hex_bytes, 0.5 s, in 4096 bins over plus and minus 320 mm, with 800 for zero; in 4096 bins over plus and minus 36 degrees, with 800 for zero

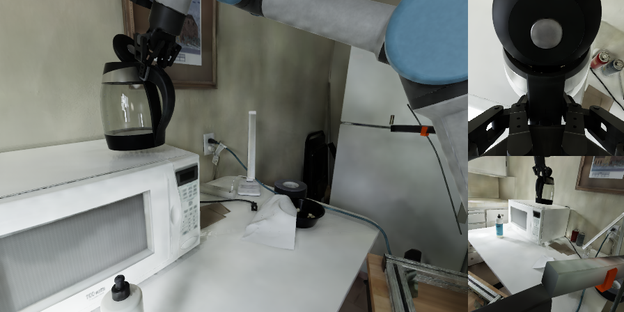R -207 -24 655, -40 90 19, 43 0 90, 34. Camera 503, 1 27 96, 100 -2 0

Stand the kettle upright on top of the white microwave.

7ED80082D800800800FFD
